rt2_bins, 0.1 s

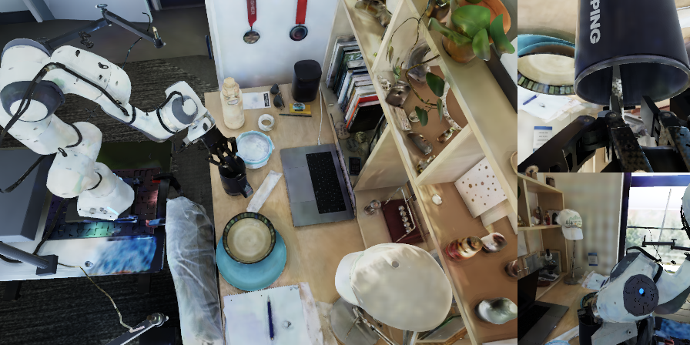R 488 24 195, 49 -55 -68, 75 66 0, 26. Camera 543 -564 1273, 3 46 -89, 100 -7 0

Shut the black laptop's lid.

0 140 129 143 130 132 136 179
